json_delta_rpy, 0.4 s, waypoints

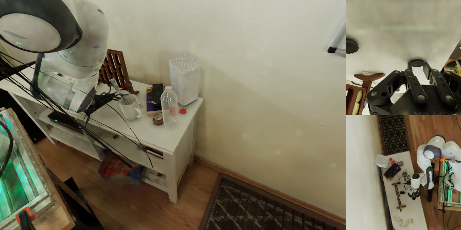R 330 232 17, -7 64 -77, -99 -12 0, 31. Camera 182 -577 570, 50 52 -70, 69 -72 -4

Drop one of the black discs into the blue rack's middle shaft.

{"arm": {"position": {"x": -3.8, "y": 16.2, "z": 60.1}, "rotation": {"roll": -5.3, "pitch": -3.5, "yaw": 6.8}, "grip": 0.00}}
